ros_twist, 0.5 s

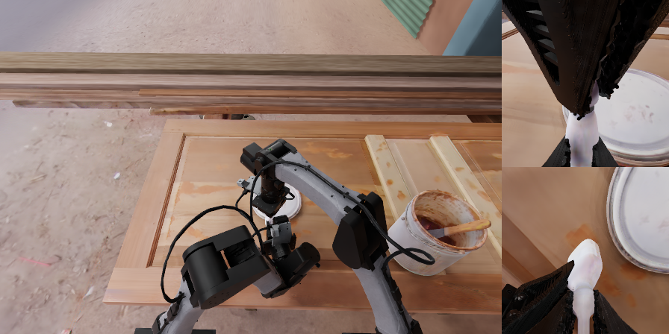R 331 20 116, -2 -2 -100, 81 -58 0, 15. L 320 19 71, 95 26 -16, 26 -97 -2, 12. Camera -85 70 809, 65 1 -76, 2 -100 0

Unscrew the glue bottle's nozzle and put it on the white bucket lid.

right_twist: {linear: {x: -0.005, y: -0.005, z: 0.027}, angular: {x: 0.04, y: -0.05, z: -0.02}}
right_gripper: {position: 0.000}
left_twist: {linear: {x: 0.001, y: -0.002, z: 0.001}, angular: {x: -0.02, y: -0.01, z: 0.00}}
left_gripper: {position: 0.000}
